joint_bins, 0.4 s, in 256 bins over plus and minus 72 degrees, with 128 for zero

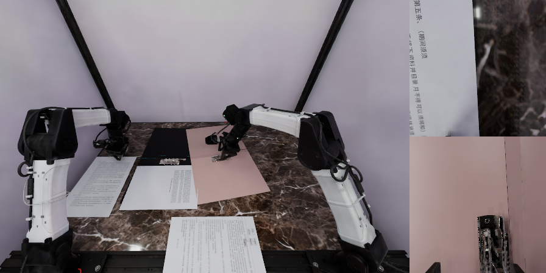R joints 34 136 119 -59 -22 -62, 405 -75 62, -3 44 -90, 99 10 2, 55. L joints 0 130 103 -60 -12 -88, 441 437 14, 1 22 -98, 100 -2 0, 38. Camera -87 1 582, 76 0 -64, 0 -100 -1

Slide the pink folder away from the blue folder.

125 137 131 134 125 125 148 128 128 128 128 128 128 102
